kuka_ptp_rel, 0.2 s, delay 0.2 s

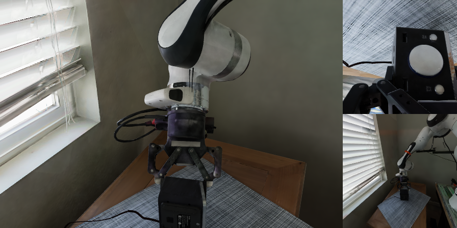R joints -70 47 38 -127 -2 133 -136, 394 -93 89, -18 64 -75, -96 -27 1, 75. Camera 255 336 513, 31 -82 -48, -94 -35 0

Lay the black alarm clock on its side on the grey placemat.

PTP_REL {A1 0.03, A2 0.10, A3 -0.04, A4 0.21, A5 -0.12, A6 -0.13, A7 0.15}
GRIP(34.6)
